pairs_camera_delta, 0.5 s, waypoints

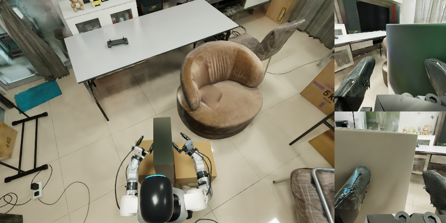R 62 167 1088, -69 -64 34, 72 -59 36, 73. L -120 179 1082, 42 -80 42, 91 35 -24, 73. Camera 1887, -3 -55 -83

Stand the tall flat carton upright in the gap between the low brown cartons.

R: position x=-32 y=+28 z=+27 rotation rx=-3.1 ry=+3.2 rz=-5.0 grip=+4 | L: position x=+39 y=+23 z=+25 rotation rx=-2.4 ry=+1.8 rz=+8.6 grip=+3
